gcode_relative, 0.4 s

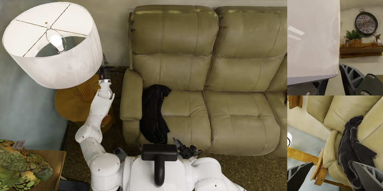R 289 -165 68, 85 51 -14, 13 -45 -88, 85. L 704 343 487, 83 12 55, 14 -99 1, 15. Camera -82 42 1336, 50 2 -86, 4 -100 -1

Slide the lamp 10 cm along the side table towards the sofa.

T2 G91 G1 X0.3 Y0.0 Z0.6 A0.2 B-0.1 C-0.1 S35.1
